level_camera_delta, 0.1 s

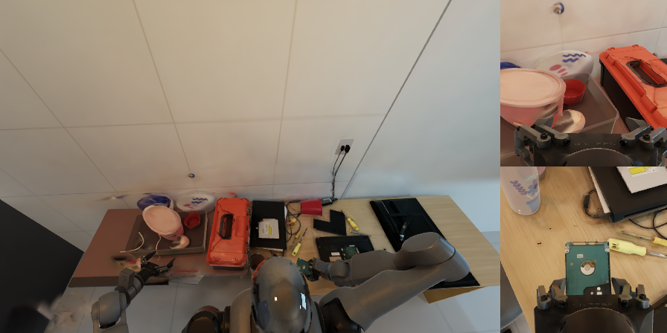R 300 1190 351, -24 91 33, 41 -21 89, 68. L -410 999 357, 26 55 79, 95 0 -32, 103. Camera 1272, -1 73 68, 100 1 0

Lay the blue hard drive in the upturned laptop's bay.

R508492500497485497459
